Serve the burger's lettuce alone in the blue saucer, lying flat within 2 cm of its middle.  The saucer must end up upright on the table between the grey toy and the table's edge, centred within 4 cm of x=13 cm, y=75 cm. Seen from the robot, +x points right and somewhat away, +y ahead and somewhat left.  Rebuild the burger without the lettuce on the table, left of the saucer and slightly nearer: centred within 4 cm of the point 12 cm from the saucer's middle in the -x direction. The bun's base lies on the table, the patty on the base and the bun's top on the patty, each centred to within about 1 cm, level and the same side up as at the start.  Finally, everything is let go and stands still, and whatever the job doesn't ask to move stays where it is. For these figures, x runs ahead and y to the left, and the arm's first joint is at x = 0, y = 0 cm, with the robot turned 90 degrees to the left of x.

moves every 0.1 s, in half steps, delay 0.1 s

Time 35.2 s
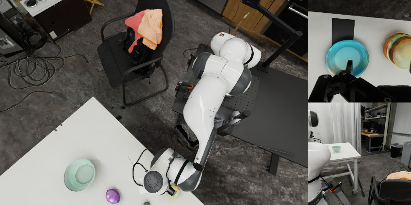C570 R512745225512599492580486441089e560641329

R538498459510496519500
R517496468507498513500
R510498472506498510500
R509500475505498507500
R511502474505498507500
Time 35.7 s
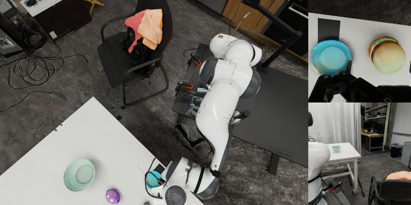C570 R518745221504600497582495443089e566641325

R512504473503500506500
R513506471504500505500
R512506473504500505500
R512506473504498505500
R509506473504498505500
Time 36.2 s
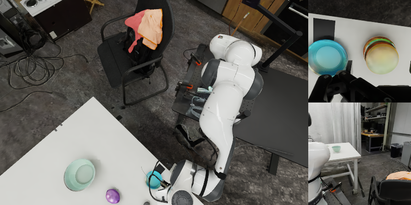C570 R522745219502600498583497444089e568642324

R506506476504500505500
R501506480
R499506481
R498504483
R497504485
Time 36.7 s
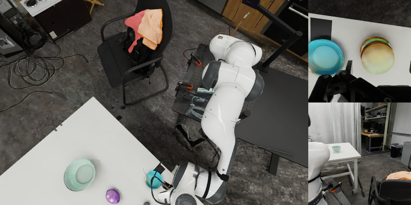C570 R523745218501600499583499444089e569643323

R497504485
R498502483
R498500483
R498496487
R499496493
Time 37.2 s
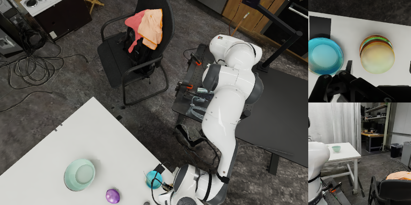C570 R522746216500600501583501444089e569645321

R498496499
hold
hold
R504500502
R504500502
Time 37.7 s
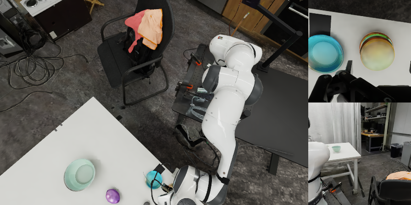C570 R522746216500600500583501444089e569646321

R504500502
R504500502
R504500502
R504500502
R503500504
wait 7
R502512501
R502528501
R501550498498498499495
R500568496497498501495
